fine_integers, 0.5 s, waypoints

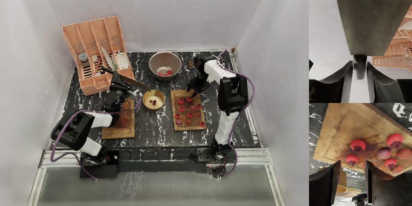R 349 -212 77, 1 2 -100, -86 -51 -2, 41. L 381 208 226, 99 -16 4, 9 30 -95, 22. Camera -203 23 971, 48 -1 -88, -4 -100 -1
34863,-21230,7677,-27097,15372,48,4138,38059,20815,22579,-8520,13971,-11074,2157

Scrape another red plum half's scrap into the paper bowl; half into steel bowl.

34450,-21606,7170,-27274,15633,257,4230,38057,20813,22567,-8521,13975,-11072,0
